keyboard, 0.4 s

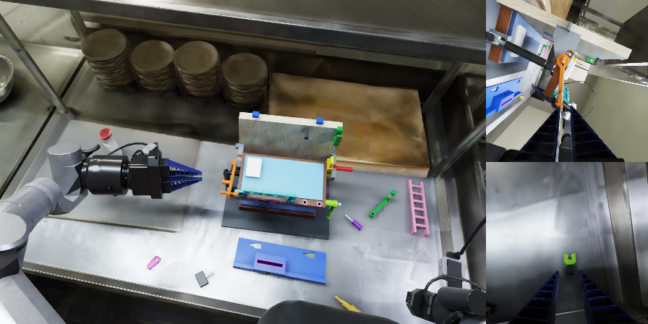R 406 828 109, 10 95 29, 95 0 -32, 31. L -102 669 360, 99 9 7, 5 -92 39, 15. Camera 851, 0 86 51, 100 0 0

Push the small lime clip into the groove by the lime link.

R> f3 L> x1
